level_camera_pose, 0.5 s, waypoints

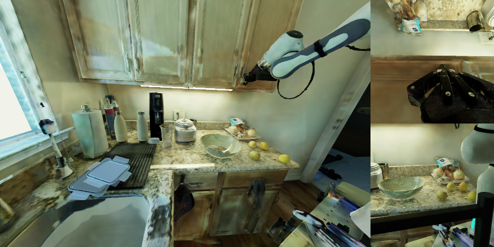R 463 -57 860, -9 59 80, -99 0 -11, 3. Camera 473, 2 33 95, 100 -5 0
R616486465491559580401500489003

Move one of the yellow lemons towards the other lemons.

R621495449491563577401501487074
